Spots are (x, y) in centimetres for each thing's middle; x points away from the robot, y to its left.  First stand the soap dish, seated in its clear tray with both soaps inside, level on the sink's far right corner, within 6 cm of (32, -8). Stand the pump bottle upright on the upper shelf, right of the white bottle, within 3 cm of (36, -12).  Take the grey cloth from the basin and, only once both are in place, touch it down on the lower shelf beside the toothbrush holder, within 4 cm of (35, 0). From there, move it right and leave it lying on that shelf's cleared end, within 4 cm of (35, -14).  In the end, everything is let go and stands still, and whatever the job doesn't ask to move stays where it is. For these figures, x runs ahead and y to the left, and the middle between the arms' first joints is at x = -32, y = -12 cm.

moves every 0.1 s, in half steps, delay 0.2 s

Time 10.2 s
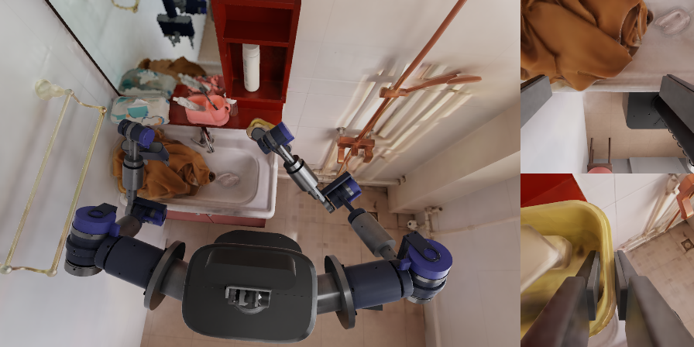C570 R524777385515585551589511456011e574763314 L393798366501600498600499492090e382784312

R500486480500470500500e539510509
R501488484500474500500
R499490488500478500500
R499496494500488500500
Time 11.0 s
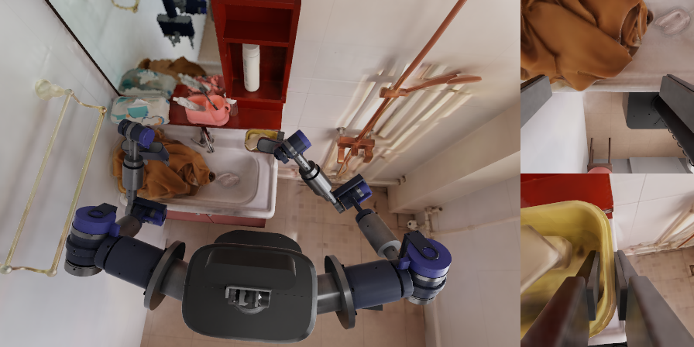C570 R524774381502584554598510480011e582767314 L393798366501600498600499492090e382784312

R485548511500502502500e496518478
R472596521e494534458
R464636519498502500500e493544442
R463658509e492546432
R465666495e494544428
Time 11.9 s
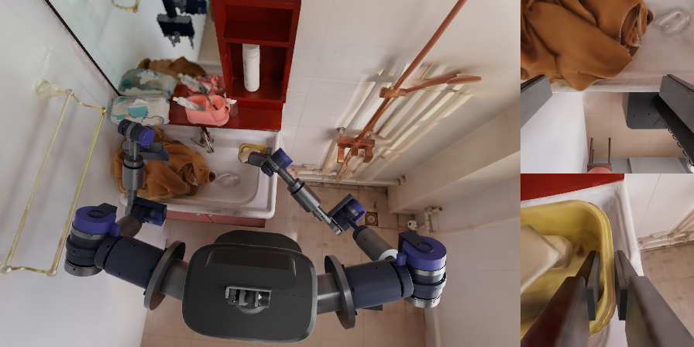C570 R513827382503585553597510479011e581780294 L393798366501600498600499492090e382784312

R498504500
hold
hold
hold
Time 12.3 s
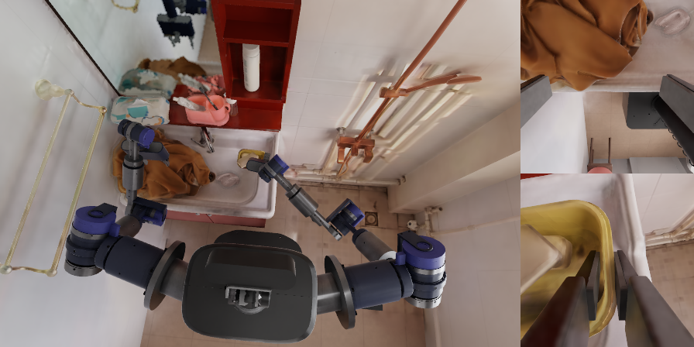C570 R512829382503585553597510479011e580781292 L393798366501600498600499492090e382784312

R498504504e502500502
R498512518e499496508
R495524537e493490515
R495536551e488484521
R493542559500498500500e484480528
R496550565e481474532
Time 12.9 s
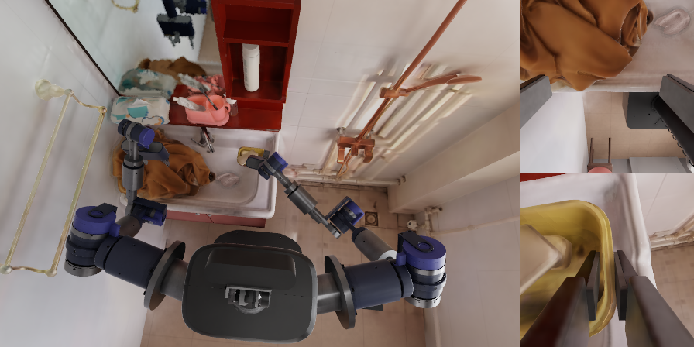C570 R512835391503584553597510479011e578778296 L393798366501600498600499492090e382784312

R500554566e477470534
R504556564e477468534
R505554558e477466534
R509550551e477466534
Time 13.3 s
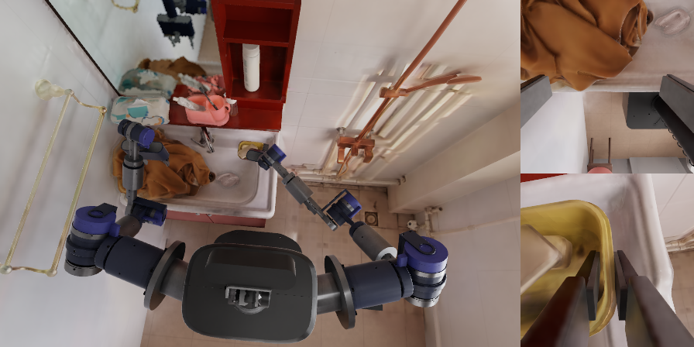C570 R512846403502584553597510480011e574773302 L393798366501600498600499492090e382784312

R512546543e479468530
R513540533e482472524
R510530523e486476519
R510522517e489482515
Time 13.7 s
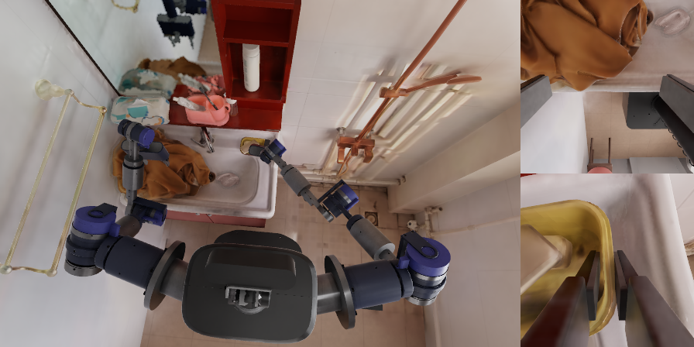C570 R515857413503585553597510480011e570766308 L393798366501600498600499492090e382784312

R507512509e493488509
R500504504e498496502
hold
hold
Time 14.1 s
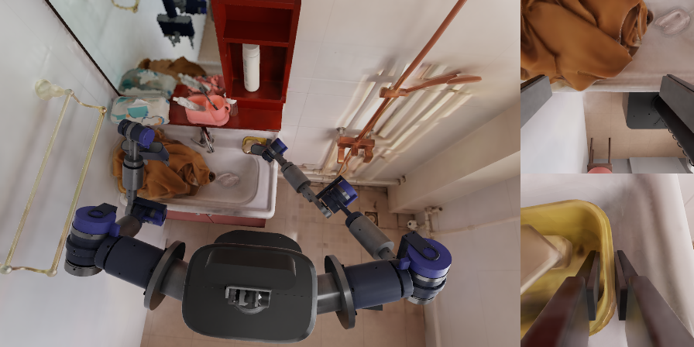C570 R516860415502585553597510479011e568763310 L393798366501600498600499492090e382784312

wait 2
R500502500
R500504500
hold
R500502500
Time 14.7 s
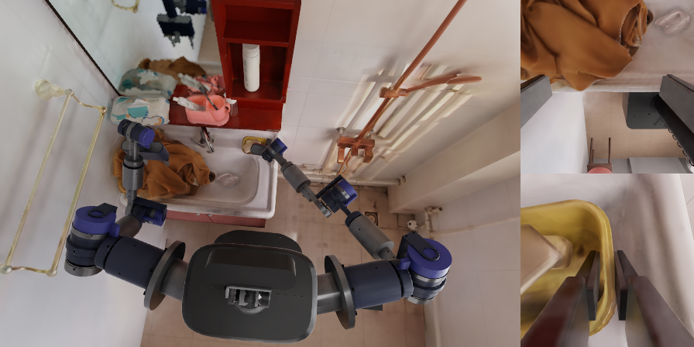C570 R516860415502585553597510479011e568763310 L393798366501600498600499492090e382784312

R500504500
R500506500
R500506498
hold
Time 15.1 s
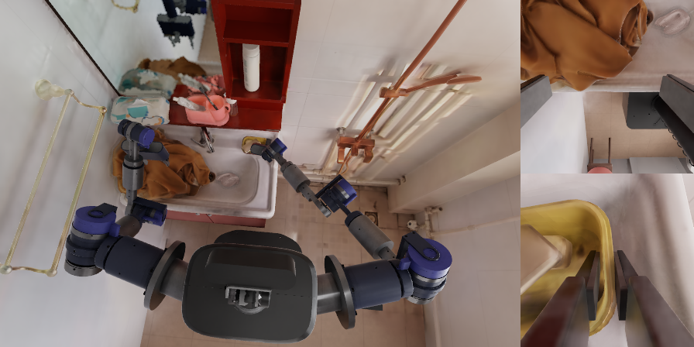C570 R516860415502584553597511479011e567762311 L393798366501600498600499492090e382784312

R500504500
R500506500
R500500500
R500500500
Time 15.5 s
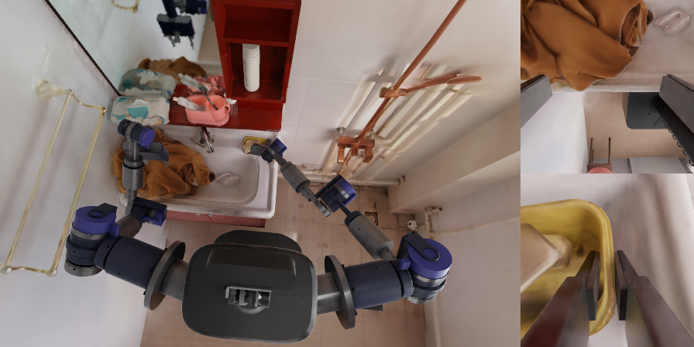C570 R515861415502584554597510480011e567762311 L393798366501600498600499492090e382784312

hold
hold
R500502500500500500518
R500500500500500500518
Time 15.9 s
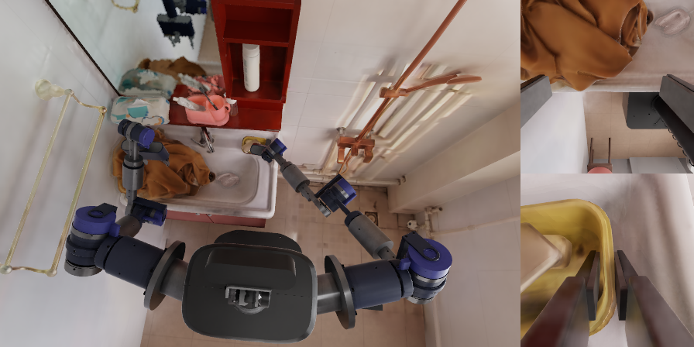C570 R515861415502584554597510480011e567762311 L393798366501600498600499492090e382784312

R500500500500500500505
hold
hold
hold
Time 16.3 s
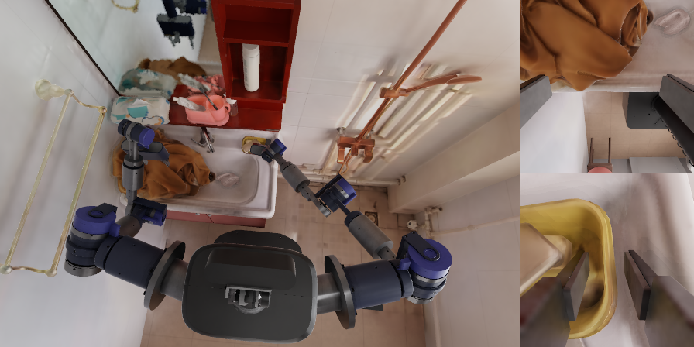C570 R515861415502584553597511479029e568763310 L393798366501600498600499492090e382784312

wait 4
R500476498
R500452498
R501442488504498498500
R502434482510494497500
R499440470520488494500
R500452458525484492500
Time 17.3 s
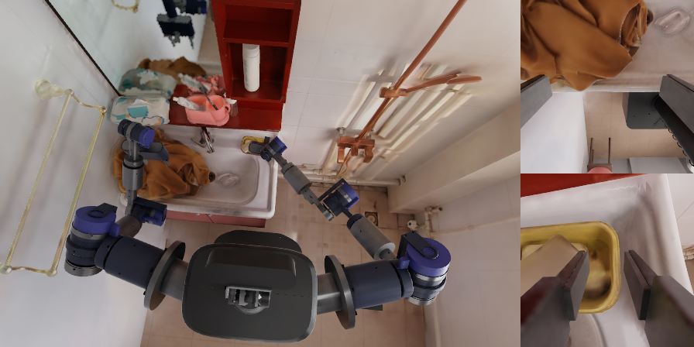C570 R513846412500581559598511484029e575771304 L393798366501600498600499492090e382784312

R500460452525482492500
R500458454525482492500e560544456
R494454460527484492500e555534465
R489450465528482494500
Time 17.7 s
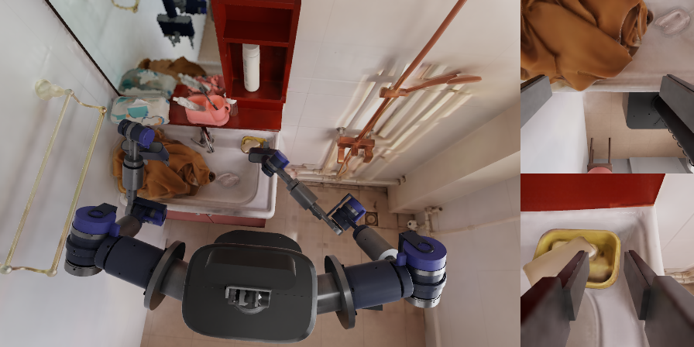C570 R512836404496569572600508498029e584780294 L393798366501600498600499492090e382784312

R475440472528482496522
R470436479528482496522
R453426492526482498505
R442420503524484502500
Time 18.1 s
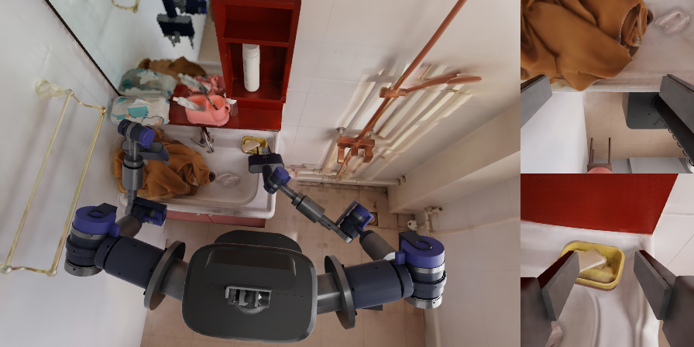C570 R507823398488553584599503512051e592785290 L393798366501600498600499492090e382784312

R437420512522484504500
R435420516520484504500
R438420524520486504500
R440420529520486504500
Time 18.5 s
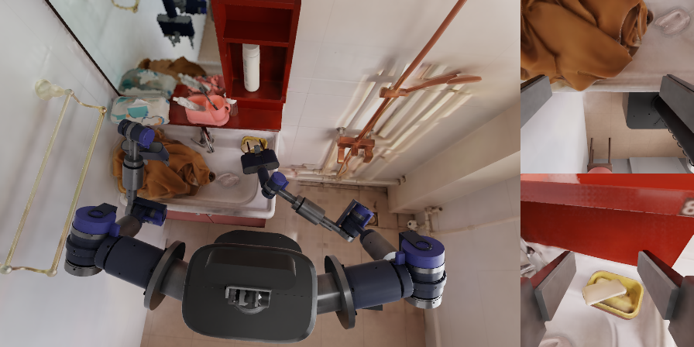C570 R495807400477538590597501524051e592784292 L393798366501600498600499492090e382784312

R452424546518486504500
R464428564516488505500
R475440562512490503500
R483450556510492503500
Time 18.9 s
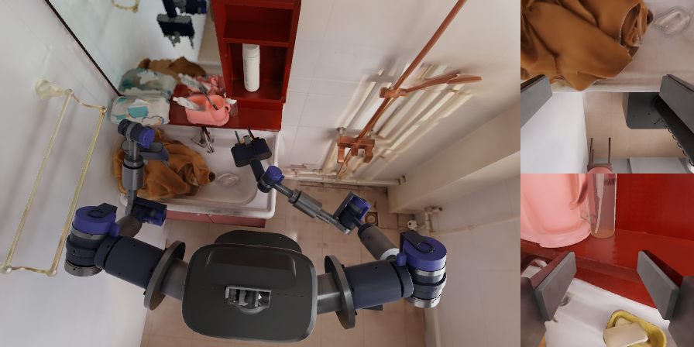C570 R483789411465523591594500535051e589779300 L393798366501600498600499492090e382784312

R493474531504496502500
R501494508
hold
hold
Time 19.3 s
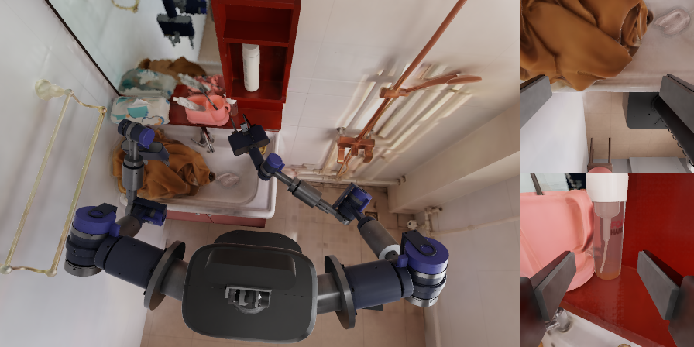C570 R481783416463520591592501538051e588776306 L393798366501600498600499492090e382784312

hold
R497510510502502502500e492498499
R491536533506502503500e476492502
R486554543510500503500e468488505
R487544531508498499500e472490504
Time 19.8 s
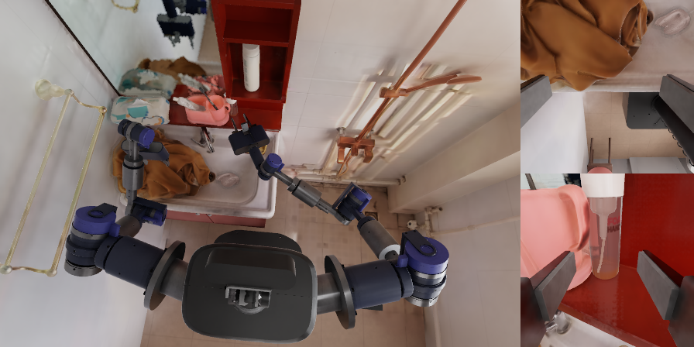C570 R482790422464516592593502536051e587775306 L393798366501600498600499492090e382784312

R493518511e488496501
hold
hold
hold
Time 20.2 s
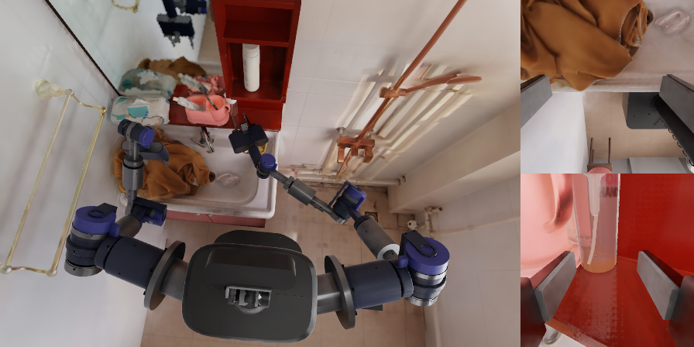C570 R480794424464515592593500537051e584774306 L393798366501600498600499492090e382784312

hold
R498500502
R496500504
R496500502
R496500504
R496500504
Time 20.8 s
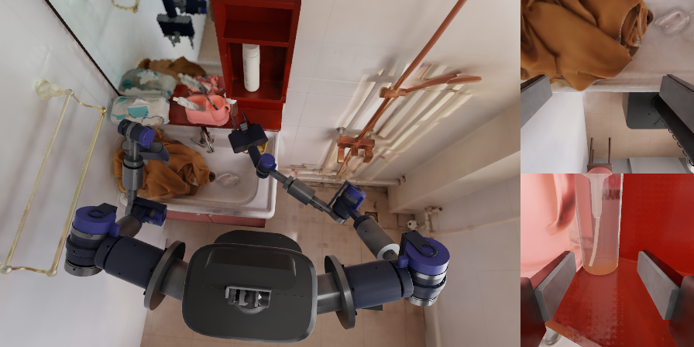C570 R480794425463514592593500537051e583773307 L393798366501600498600499492090e382784312

R496498504
R496500504
hold
R498500502
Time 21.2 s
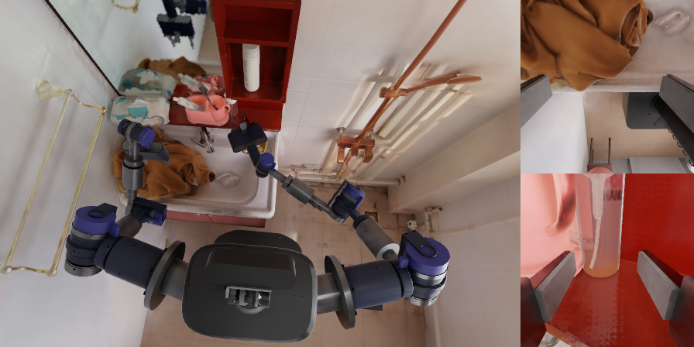C570 R479794426463514592593500537051e582773307 L393798366501600498600499492090e382784312

R498500502
R496498502
R496498504
R496500504
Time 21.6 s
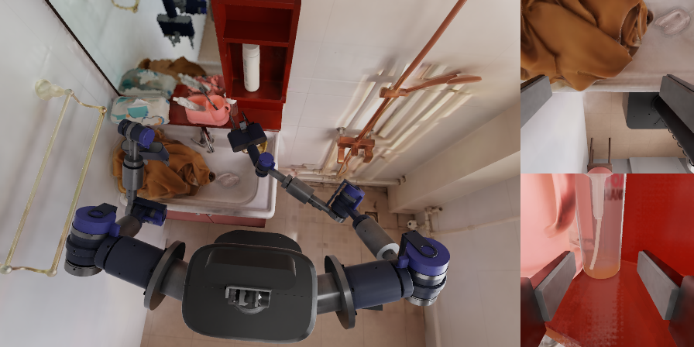C570 R479793426463514592593500537051e582772307 L393798366501600498600499492090e382784312

R496500504
R496500504
hold
R498500502
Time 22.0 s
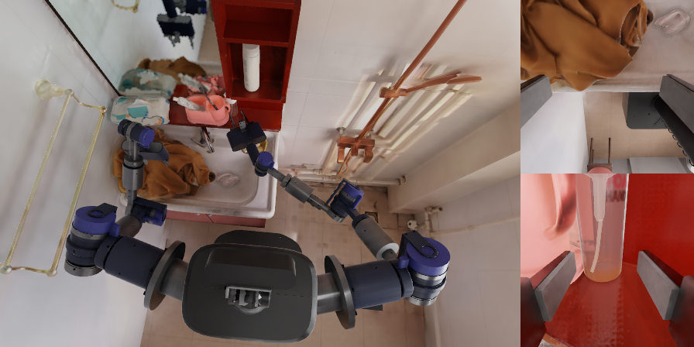C570 R478793427463514592593500537051e581772308 L393798366501600498600499492090e382784312

R498500504
R496500504
R496500504
R496500502
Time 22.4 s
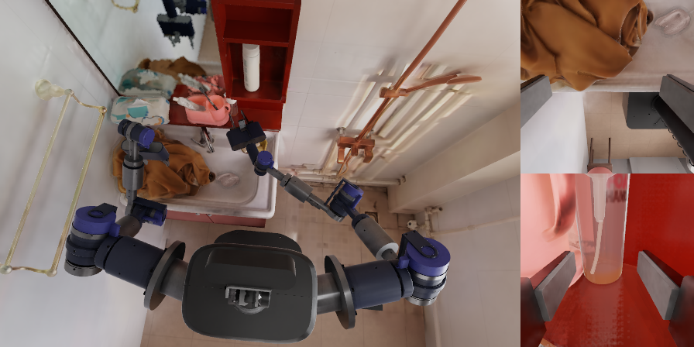C570 R478793428463514592593500537051e580771308 L393798366501600498600499492090e382784312

R496500504
R496500504
hold
R498500502
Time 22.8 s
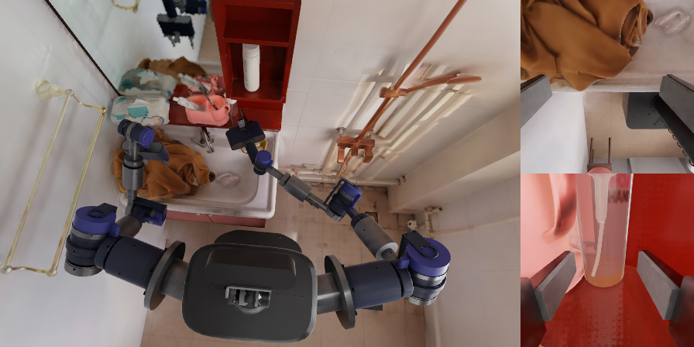C570 R477793429463514592593500537051e579771309 L393798366501600498600499492090e382784312

R498500504
R498500504
R496500504
R496500504
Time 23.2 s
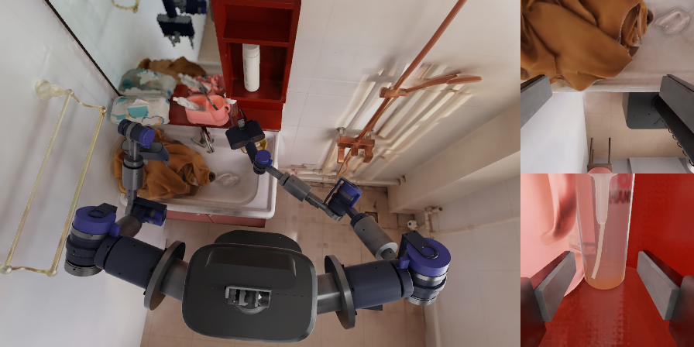C570 R477793429463514592593500537051e578770309 L393798366501600498600499492090e382784312

R496500504
R498500504
R498500502
R496500504
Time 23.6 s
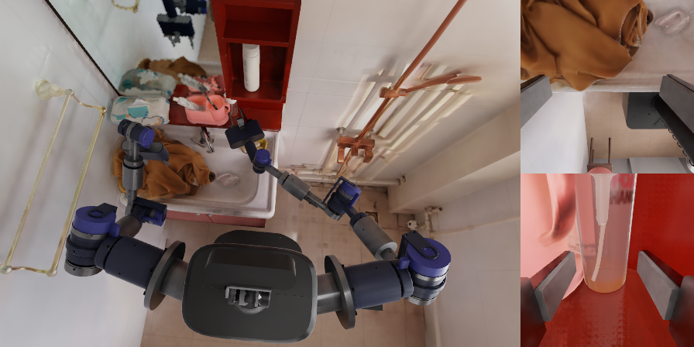C570 R476793430463514592593500537051e578769309 L393798366501600498600499492090e382784312

R496500504
R496498504
R496500504
R498500504
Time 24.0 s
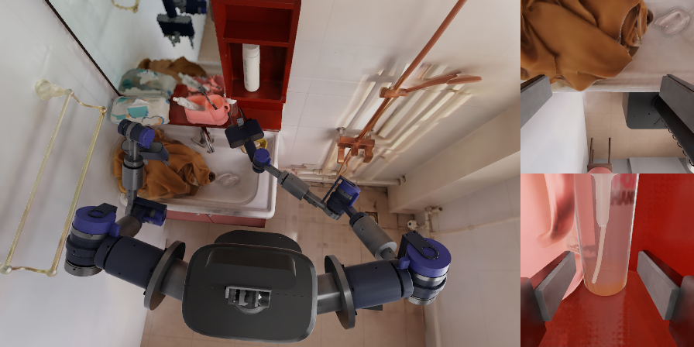C570 R476793431463514592593500537051e577769310 L393798366501600498600499492090e382784312

R498500504
R496500504
R496500504
R498500504
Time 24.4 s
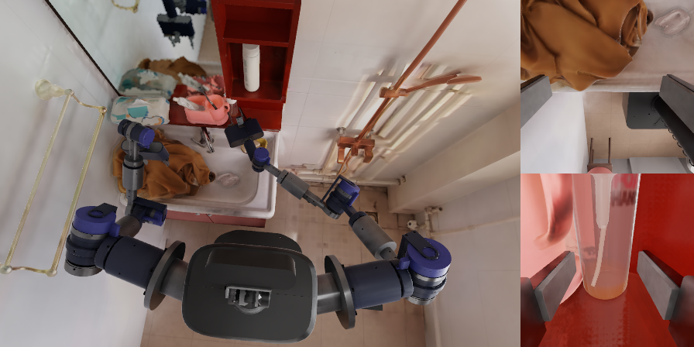C570 R475793432463514592593500537051e576768310 L393798366501600498600499492090e382784312

R498500504
R496500504
R496500504
hold
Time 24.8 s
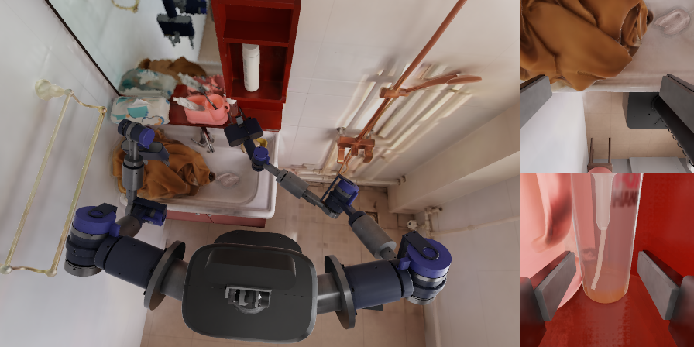C570 R475793433463514592593500537051e575767311 L393798366501600498600499492090e382784312

R498500502
R498500504
R498500504
R496500504
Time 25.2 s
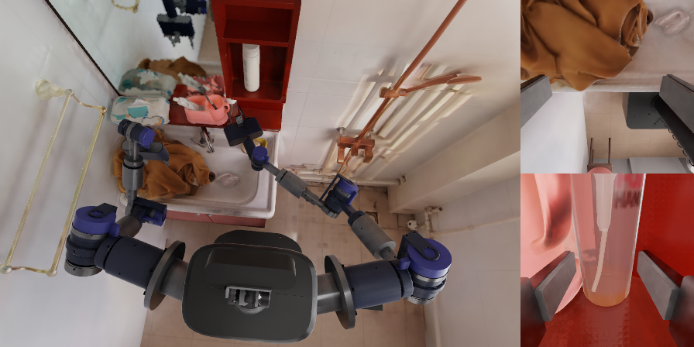C570 R475793433463514592593500537051e574767311 L393798366501600498600499492090e382784312

R496500504
R498500504
R498500502
hold
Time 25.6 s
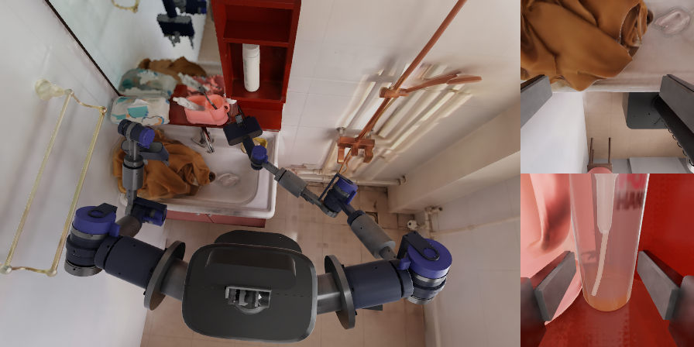C570 R474793434463514592593500537051e573766311 L393798366501600498600499492090e382784312

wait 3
R498500502500500500495
R498500504500500500495
hold
R500500502500500500487
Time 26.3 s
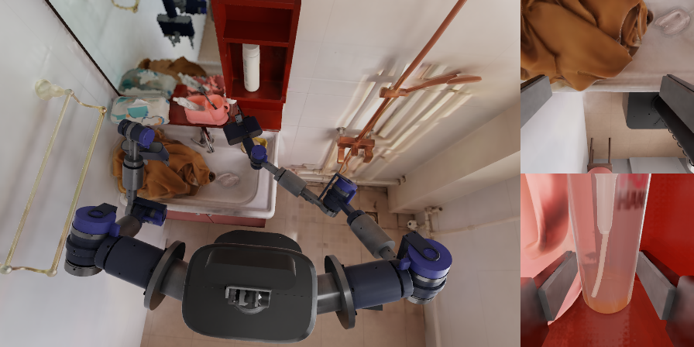C570 R474793435463514592593500537048e573765311 L393798366501600498600499492090e382784312

R500500500500500500487
R500500500500500502491
R500500502500500500491
R500500500500500500491
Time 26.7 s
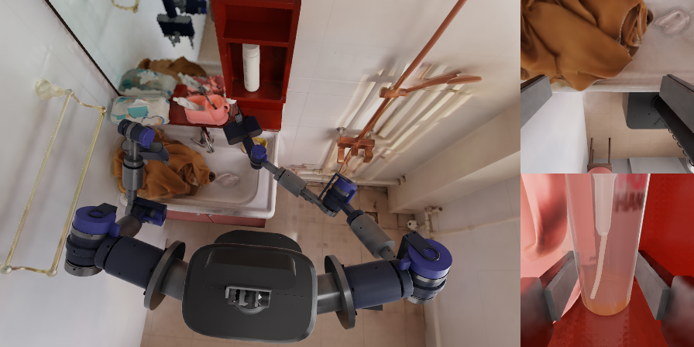C570 R474793435463514592593500537044e573765312 L393798366501600498600499492090e382784312

hold
hold
hold
hold
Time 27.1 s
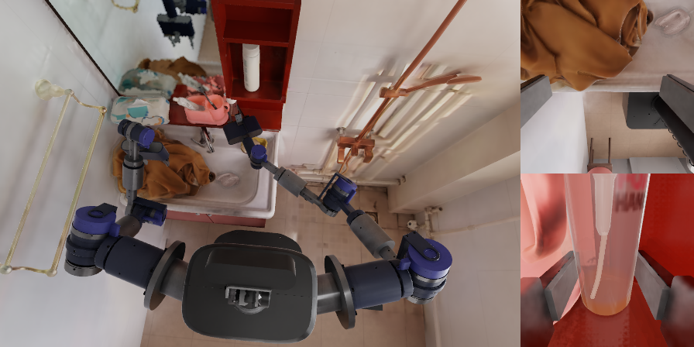C570 R474793435463514592593500537044e573766312 L393798366501600498600499492090e382784312

R510496497
R522490496
R518496498
R518500496
R521496490
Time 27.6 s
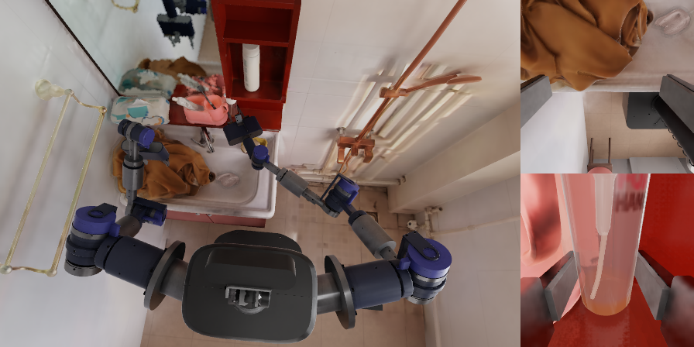C570 R475791433462514592593500538044e577768311 L393798366501600498600499492090e382784312

R525496490
R524498494
R521498488
R520498482
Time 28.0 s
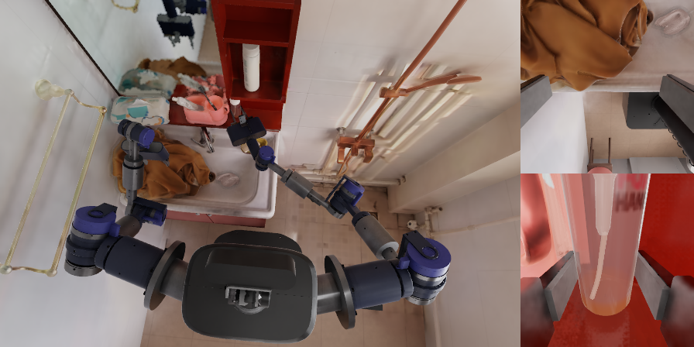C570 R479790431462514592592500538044e582770310 L393798366501600498600499492090e382784312

R520498480
R520498480
R520498480
R516500478
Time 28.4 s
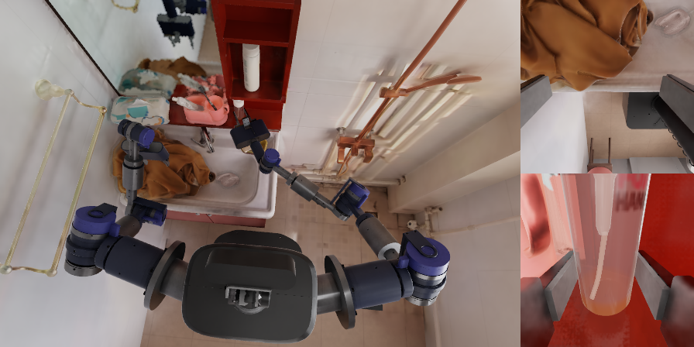C570 R483789427462514592592500538043e587773309 L393798366501600498600499492090e382784312

R512500475
R512500475
R512500475
R512500475
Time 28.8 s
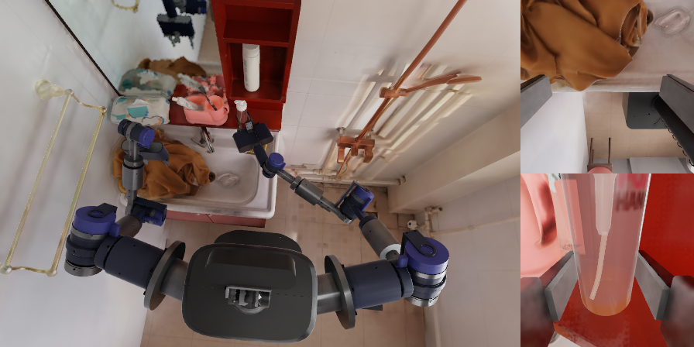C570 R486789422462514592592500538043e592776306 L393798366501600498600499492090e382784312

R510500473
R508500479
R508500481
R510498477
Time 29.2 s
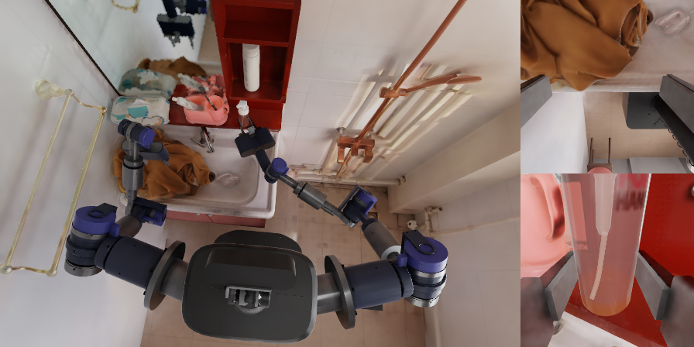C570 R488788417462514592592501538043e595779303 L393798366501600498600499492090e382784312

R512498475
R512498475
R512498475
R512498475
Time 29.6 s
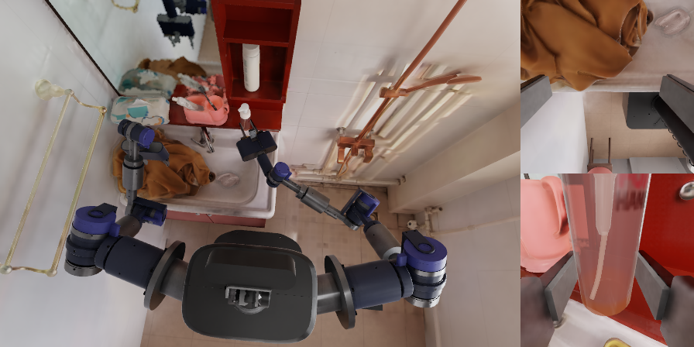C570 R490788411462514592592501538043e599781300 L393798366501600498600499492090e382784312

R510498479
R520460482500512500490
R535420483500522500490
R537402491500526500490
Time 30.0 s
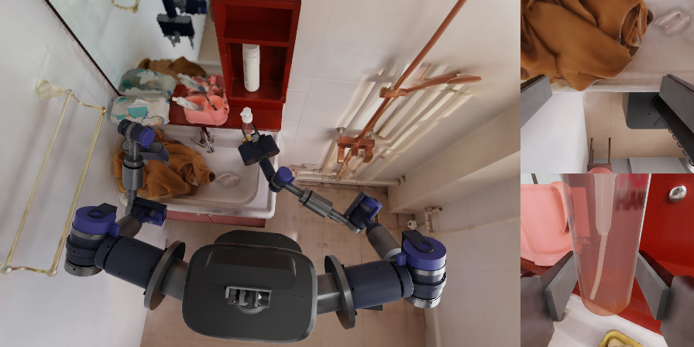C570 R496782407469514594595500532043e598782298 L393798366501600498600499492090e382784312

R536398495500526500490
R534398495500526502490
R536398497500526502490
R534396497500526502490
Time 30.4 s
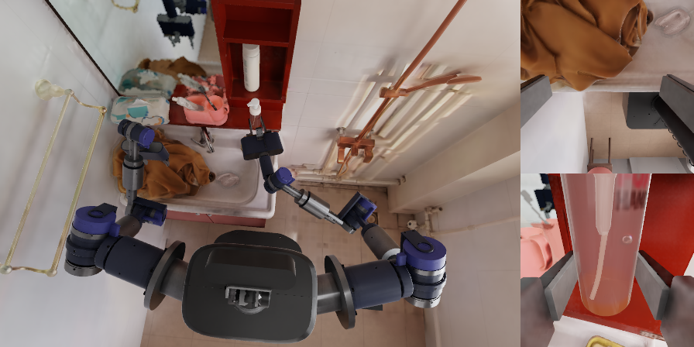C570 R503763406486514598599499515043e591780299 L393798366501600498600499492090e382784312

R534396497500528502490
R530404495500524500490
R528414496500520500490e458454542
R516454499500512502490e483470532
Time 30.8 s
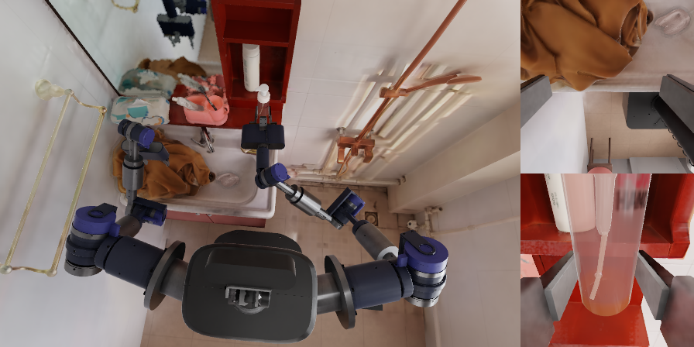C570 R510742405505514599600499495043e579774303 L393798366501600498600499492090e382784312

R502486500
hold
hold
hold
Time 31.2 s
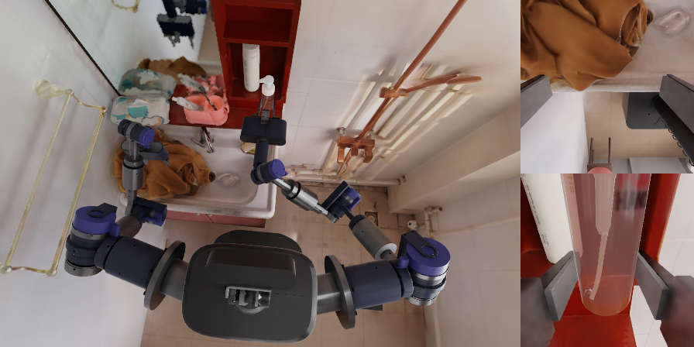C570 R513735405511514598599500489043e575770307 L393798366501600498600499492090e382784312

R500498526e494496501
R505498580e484490503
R510504612e478484504
R512510587e482488504
R505506536e492494501
R501502506
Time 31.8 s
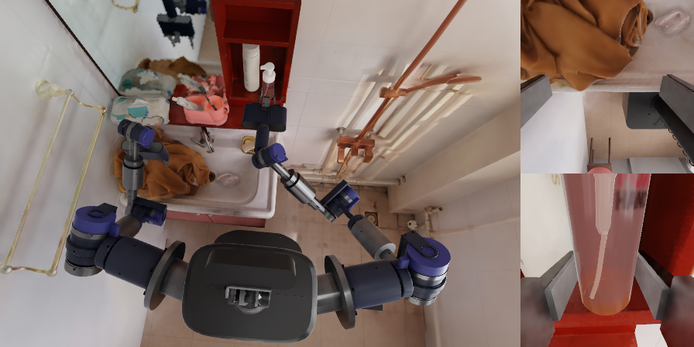C570 R515737424511514598599500489043e572768307 L393798366501600498600499492090e382784312

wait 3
R500502500
hold
hold
R500504500e516496517
R500506500e520494520
hold
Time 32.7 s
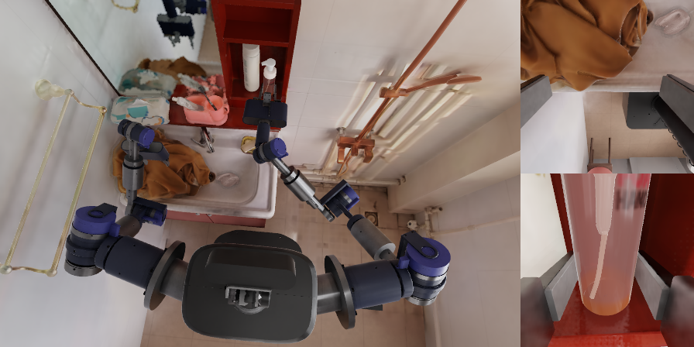C570 R513737424510514598599500490043e572767308 L393798366501600498600499492090e382784312

R502504502
R500506500
R500506500
R500506500e513496515
